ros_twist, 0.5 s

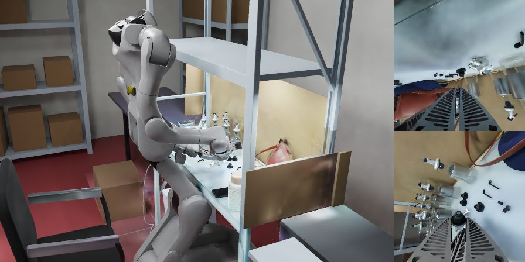R 412 58 107, 44 76 -48, -4 -51 -86, 32. L 383 90 72, 90 -21 -38, 28 95 15, 6. Camera -409 -1583 893, 35 87 -34, 93 -38 0

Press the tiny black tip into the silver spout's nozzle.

right_twist: {linear: {x: 0.001, y: 0.000, z: 0.000}, angular: {x: 0.00, y: 0.00, z: 0.00}}
right_gripper: {position: 0.000}
left_twist: {linear: {x: 0.002, y: -0.002, z: 0.005}, angular: {x: 0.00, y: 0.00, z: 0.00}}
left_gripper: {position: 0.000}
